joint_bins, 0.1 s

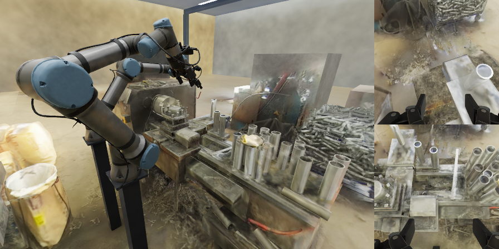R joints -73 -54 -110 -79 84 15, 370 -334 1352, 49 2 -87, 1 -100 -1, 88. L joints -90 -128 -58 -50 80 17, 881 90 1228, 57 -20 -80, -35 -94 -1, 64. Camera -240 -1058 1496, 60 71 -37, 76 -64 0

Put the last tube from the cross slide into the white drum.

128 128 128 128 128 128 255 116 115 138 135 134 117 186
